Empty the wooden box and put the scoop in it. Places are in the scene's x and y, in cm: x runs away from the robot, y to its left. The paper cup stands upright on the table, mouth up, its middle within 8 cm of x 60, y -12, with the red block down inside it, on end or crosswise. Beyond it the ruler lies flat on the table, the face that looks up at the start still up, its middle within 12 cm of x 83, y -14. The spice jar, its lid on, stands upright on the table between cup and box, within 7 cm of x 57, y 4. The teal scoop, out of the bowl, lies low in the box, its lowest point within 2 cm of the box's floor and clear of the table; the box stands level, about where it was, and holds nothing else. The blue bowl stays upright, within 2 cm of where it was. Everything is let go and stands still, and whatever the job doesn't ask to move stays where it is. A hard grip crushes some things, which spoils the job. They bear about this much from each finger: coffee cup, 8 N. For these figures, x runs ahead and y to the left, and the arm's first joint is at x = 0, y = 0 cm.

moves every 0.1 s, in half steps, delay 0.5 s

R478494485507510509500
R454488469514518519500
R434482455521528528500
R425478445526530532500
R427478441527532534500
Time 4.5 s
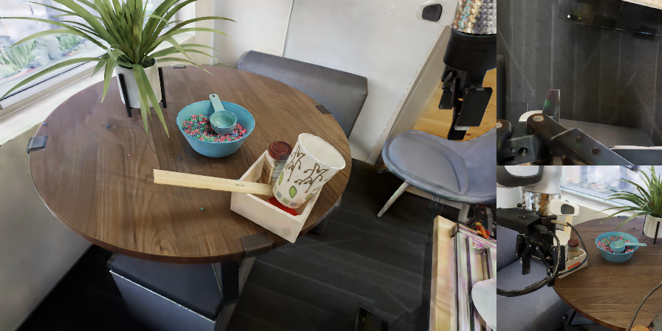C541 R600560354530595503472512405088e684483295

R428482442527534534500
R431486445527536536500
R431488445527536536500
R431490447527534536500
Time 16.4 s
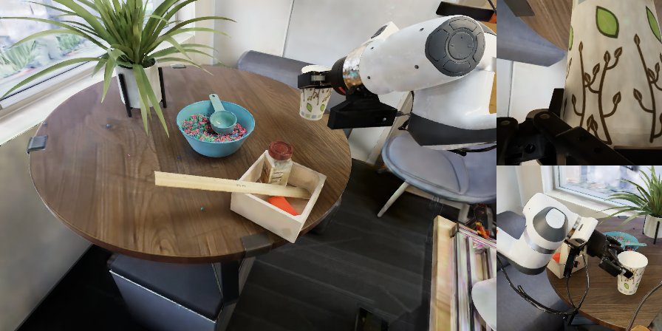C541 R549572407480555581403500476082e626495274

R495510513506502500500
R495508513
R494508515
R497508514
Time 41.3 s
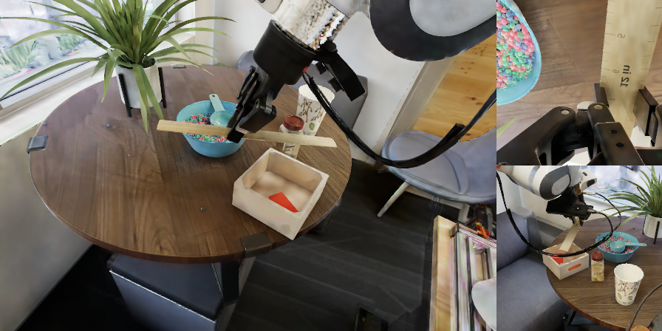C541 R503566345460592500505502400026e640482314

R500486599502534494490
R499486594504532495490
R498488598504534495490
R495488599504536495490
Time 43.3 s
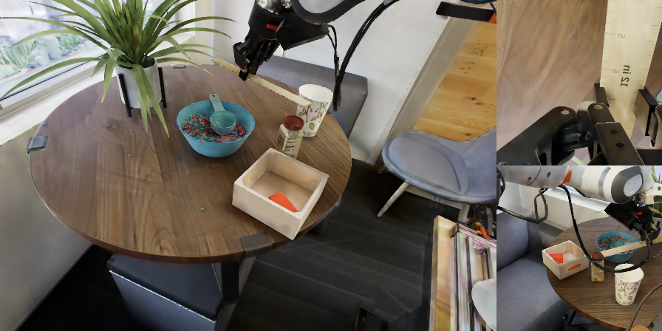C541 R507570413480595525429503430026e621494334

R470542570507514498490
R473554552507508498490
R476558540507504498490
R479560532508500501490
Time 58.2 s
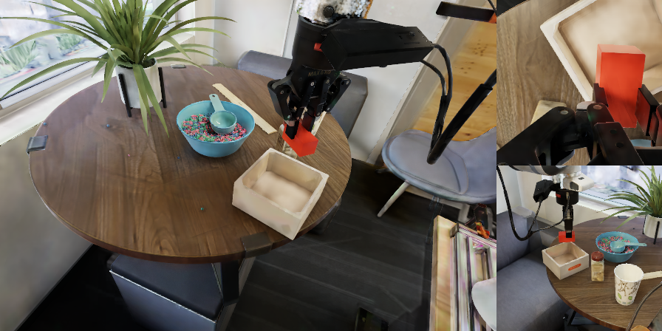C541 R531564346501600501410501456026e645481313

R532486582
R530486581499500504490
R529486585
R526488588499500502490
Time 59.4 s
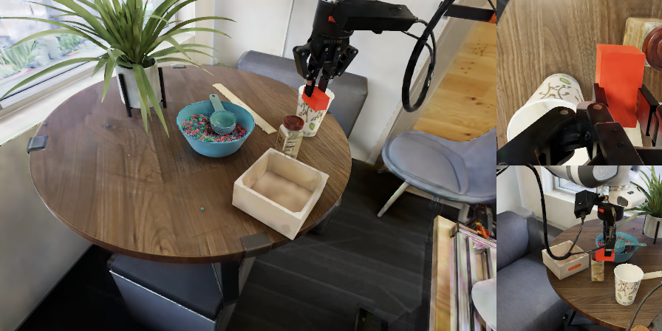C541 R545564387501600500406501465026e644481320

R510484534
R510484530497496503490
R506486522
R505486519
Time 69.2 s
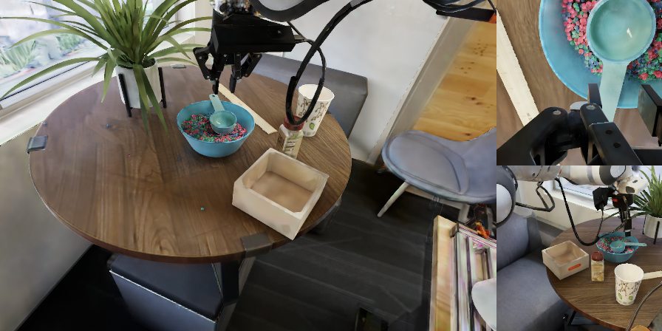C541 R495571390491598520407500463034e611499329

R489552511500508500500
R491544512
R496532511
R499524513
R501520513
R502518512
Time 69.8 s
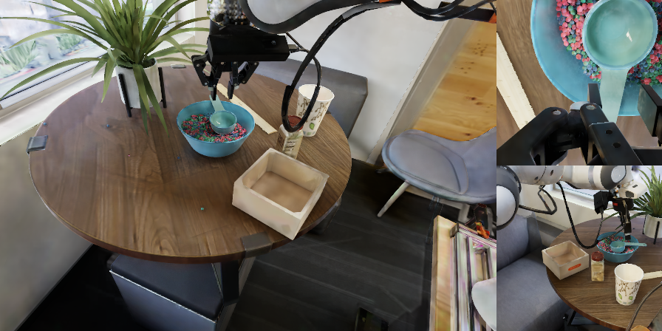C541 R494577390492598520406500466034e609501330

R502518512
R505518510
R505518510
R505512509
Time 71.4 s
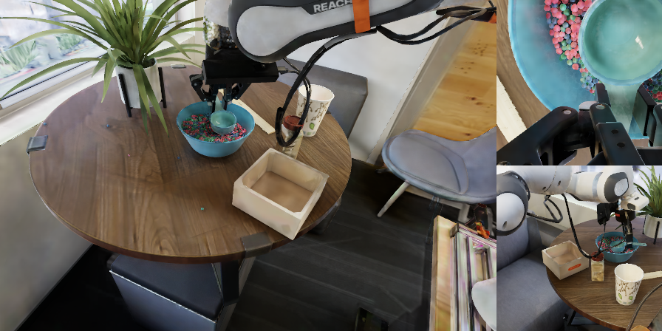C541 R492586393492597521405500467023e606504332

R504500495
R503500497
hold
hold
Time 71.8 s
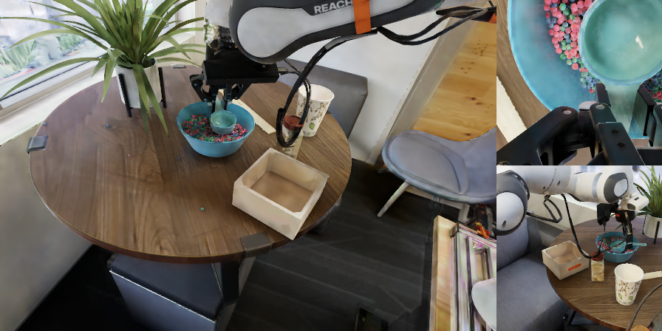C541 R492586393492597521405499467023e607504331

hold
hold
R501454498
R501406498
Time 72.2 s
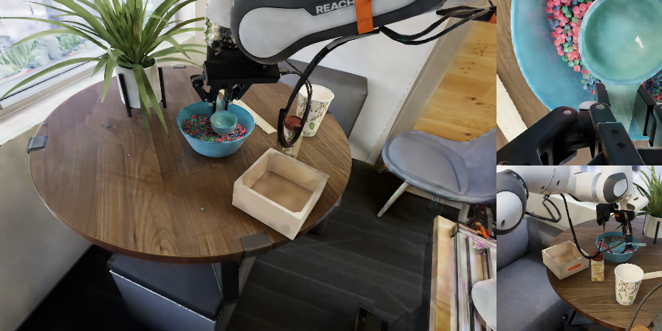C541 R493586393492597521405500467023e607503331

R511382483501502498490
R519374469502502501490
R532412446504502501490
R544450433508504501490
R557484426509506499490
R547496446508504501490
R547498447507504503490
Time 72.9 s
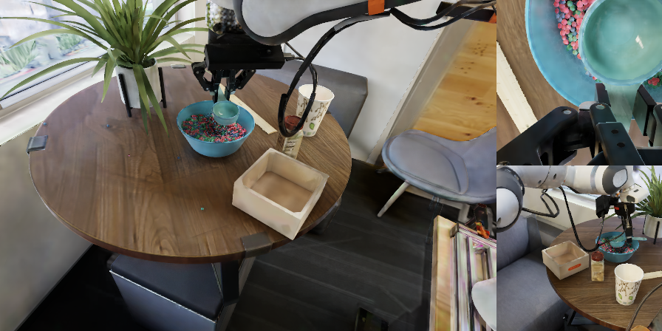C541 R494574391492597522405500468023e610500329

R549496446509504506490
R553496437510504506490
R541492450509502506490
R544490444509502506490
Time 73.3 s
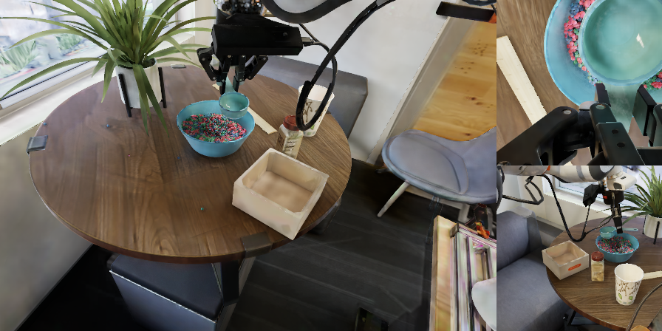C541 R500568380493597524404501471023e617493324

R545488440510504506490
R548490433512504507490
R537490446510502506490
R536488441508502507490
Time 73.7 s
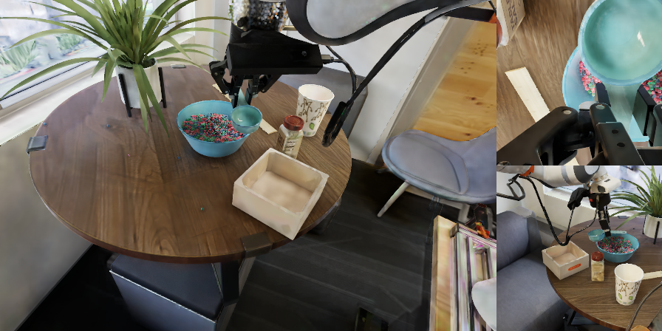C541 R507570371494596528404501473023e625488319

R539488438508502507490
R542488431510504508490
R530488445510502508490
R530498445510502508490
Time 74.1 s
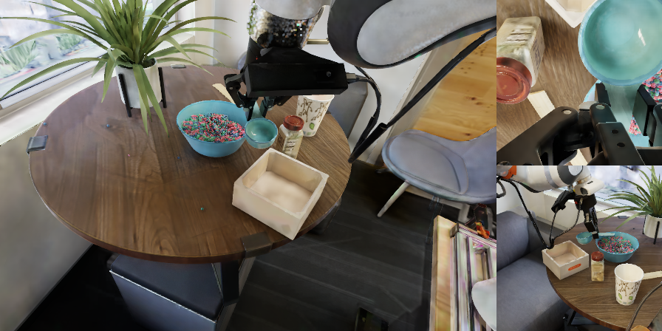C541 R514570362494595532403502476023e633484315

R530510445510502508490
R523510458509502506490
R512528470506500507490
R500538485504498506490
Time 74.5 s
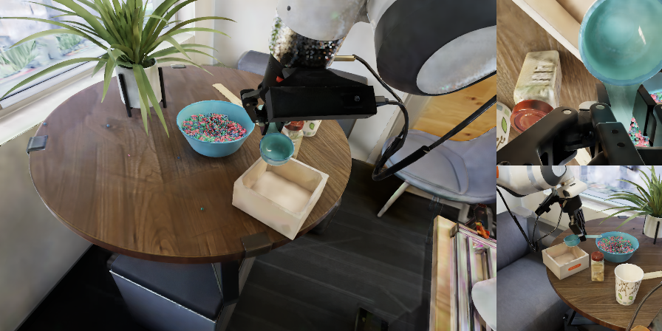C541 R521571352494594535402502479023e640481312

R491544494504498506490
R486542499502498505490
R480536501
R475528503
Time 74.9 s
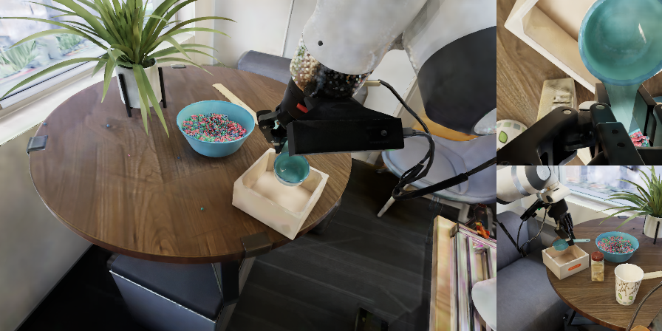C541 R527575344494592538402501481023e645480311

R472520506
R471516508
R471512508
R471512508
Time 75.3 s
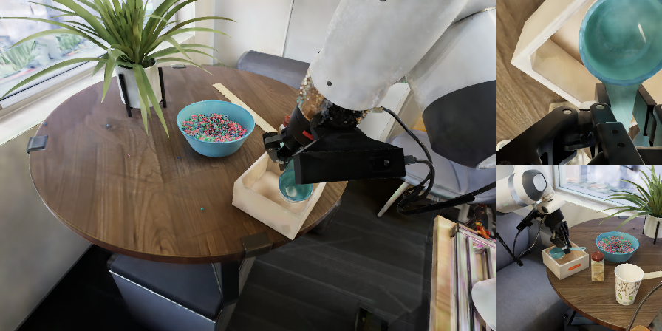C541 R530583343494592538402501481023e645480310

R471510508
R473510509
R472504511
R473500509
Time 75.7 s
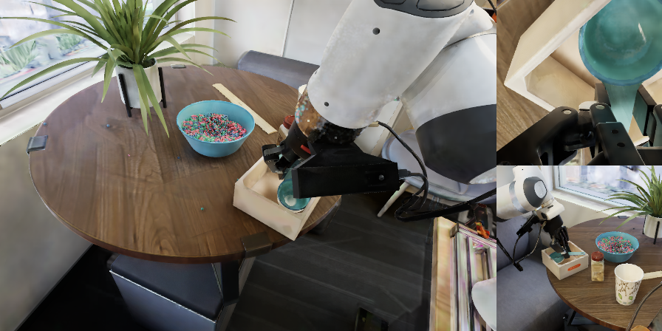C541 R530587343493592538402501481023e644481311

R473500509
R473500509
R473500509503498503514
R473500509503498503512
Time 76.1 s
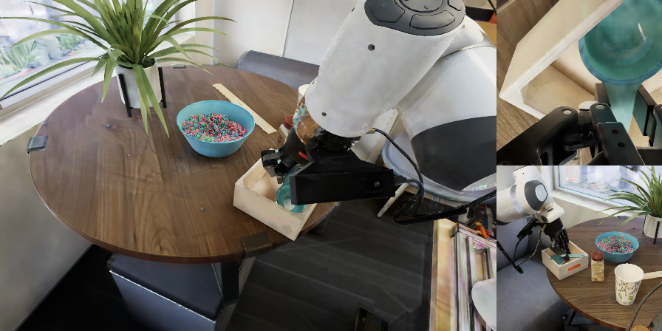C541 R529589343493592538402501481023e643481311

R476500508501498503512
R479496505
R484492502
R489490500
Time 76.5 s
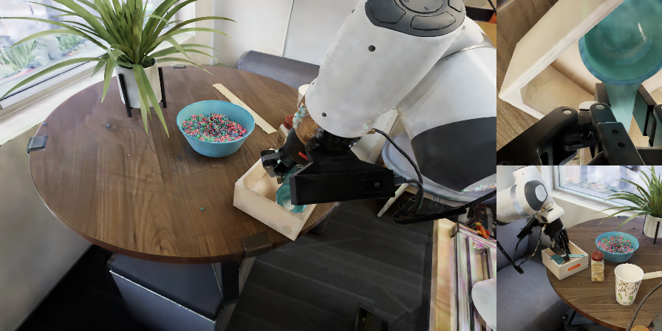C541 R529589343493592538402500481023e643481311

R496492499
R501496498
R504498500
R506500502
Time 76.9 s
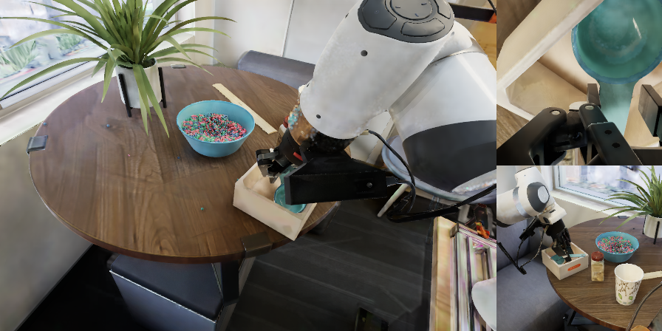C541 R527590344491592539402499480035e641481311

R506500502
R506500502
R506500500
R506500500
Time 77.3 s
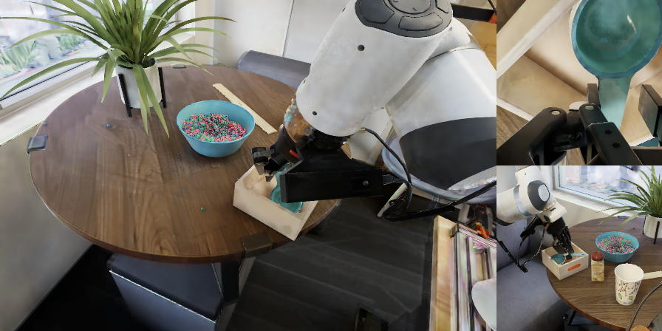C541 R525589343490592539402498480035e640481311

R504500500
hold
hold
hold
R507460483
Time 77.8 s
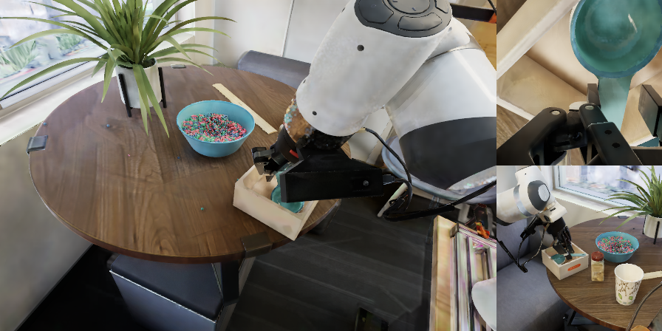C541 R526589344491592539402499480035e641481311

R511422468
R521386457500500500540
R530366452497500501540
R542360452497500501540
R551364458495500502540
R540408470495500502530
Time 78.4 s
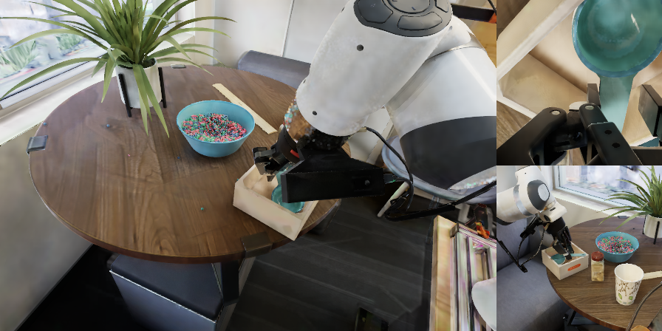C541 R526587343492591540402500480035e643481310

R525452480495500502521
R511488487494500500511
R504508489494500498500
R502512490494500498500
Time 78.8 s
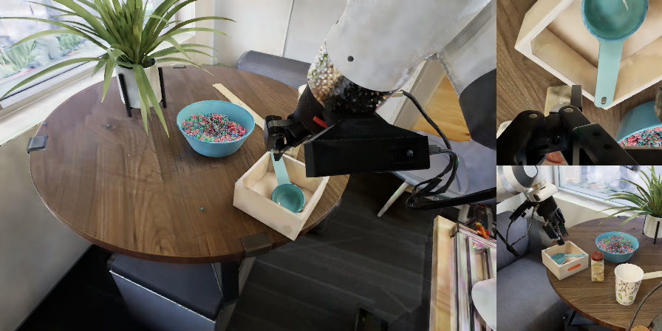C541 R530566337492591541402500480067e652479308

R502510490494500500500
R501508492
R500504494
hold
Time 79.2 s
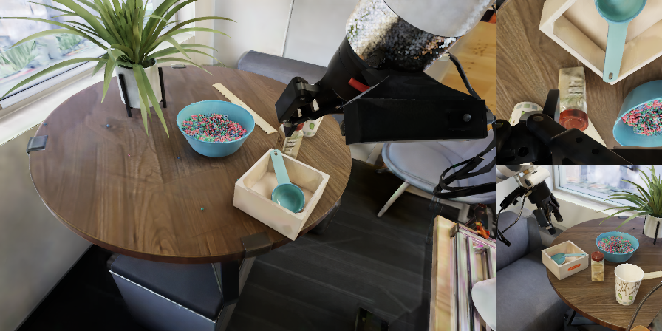C541 R533559336491591541402499480088e658479307

hold
hold
hold
hold
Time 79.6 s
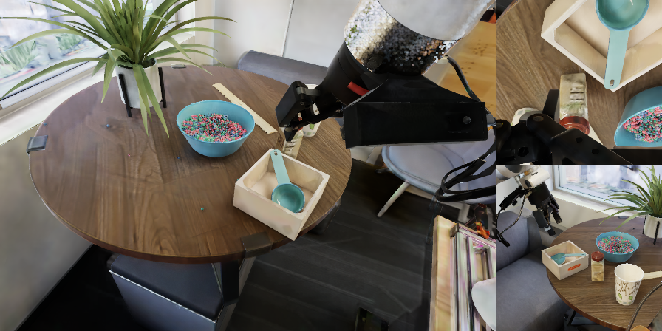C541 R534560335492592539402500480088e658479307

hold
hold
hold
hold
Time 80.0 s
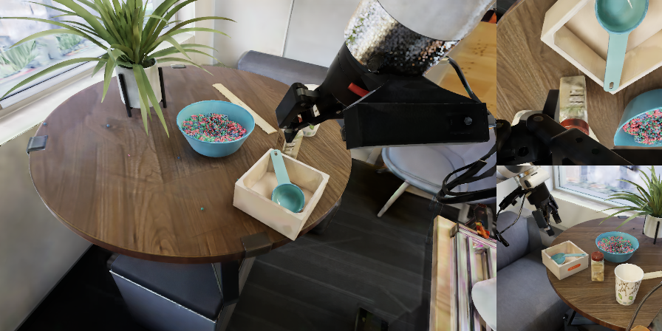C541 R534560335492592539402500480088e658479307

hold
hold
hold
hold
hold
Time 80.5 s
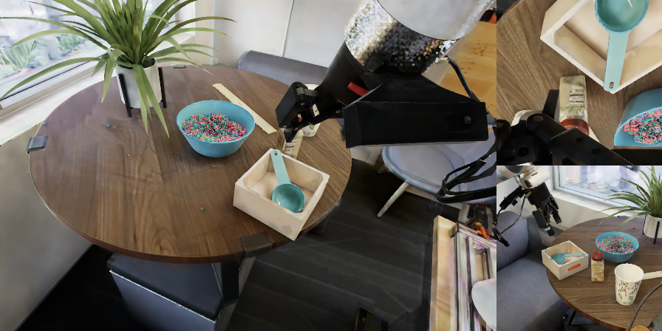C541 R534560335491592539402499480088e658479307

hold
hold
hold
hold
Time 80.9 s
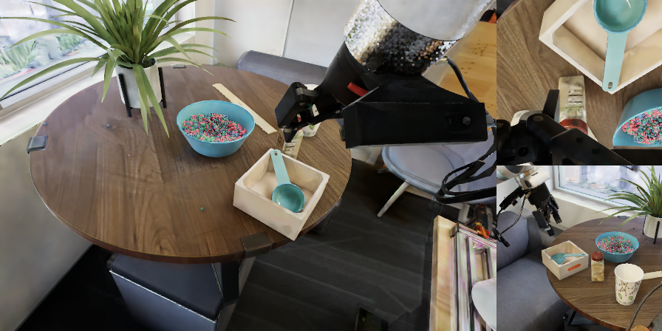C541 R533560335491592539402499480088e658479307

hold
hold
hold
hold
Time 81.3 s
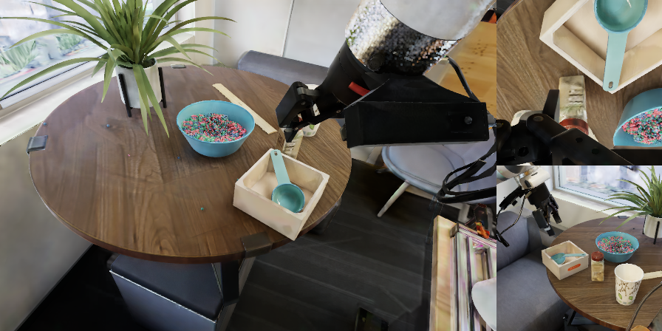C541 R534560335491592539402499480088e658479307

done
